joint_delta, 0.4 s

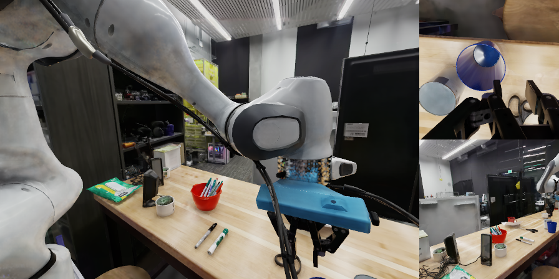R joints -47 -4 -6 -133 -4 135 -50, 308 -426 170, 0 -10 -99, 0 99 -10, 34. Camera -33 -427 473, 82 54 -21, 55 -84 -2

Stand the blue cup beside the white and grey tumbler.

done
